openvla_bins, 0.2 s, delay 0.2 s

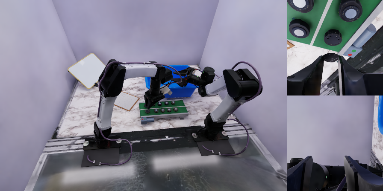R 194 -122 844, -87 -38 31, -9 75 66, 46. L 32 60 825, -1 74 67, 51 58 -64, 22. Camera 710, 0 -73 -68

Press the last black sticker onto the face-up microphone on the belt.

128 128 128 128 128 128 129 128 128 128 128 128 128 34
